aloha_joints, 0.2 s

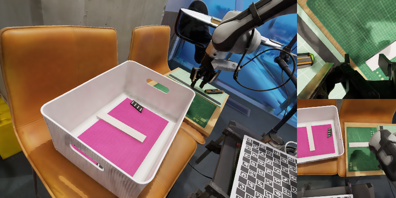R joints -22 42 -7 -103 9 145 1, 564 -307 82, -1 2 -100, 59 81 1, 54. Camera 455 442 440, 33 -73 -60, -77 -57 27
[-0.385, 0.734, -0.128, -1.802, 0.149, 2.530, 0.024, 0.64]

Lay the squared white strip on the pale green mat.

[-0.297, 0.720, -0.168, -1.829, 0.199, 2.539, 0.268, 0.64]
